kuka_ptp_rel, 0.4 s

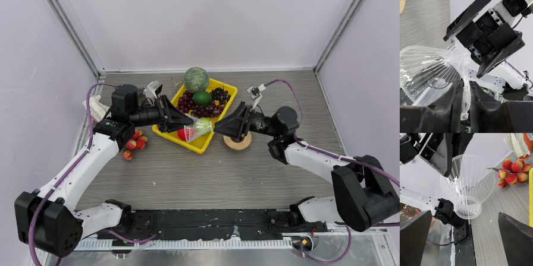R joints 22 80 34 57 -53 55, 256 -30 261, 23 97 11, 69 -8 -72, 80. L joints -17 70 54 -10 49 -66, 260 64 287, 33 -90 -27, 3 -28 96, 5. Camera -113 15 853, 50 2 -87, 0 -100 -3

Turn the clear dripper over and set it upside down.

R: PTP_REL {A1 5.95, A2 3.37, A3 2.33, A4 -0.89, A5 6.01, A6 -1.90}
R: GRIP(79.9)
L: GRIP(0.0)
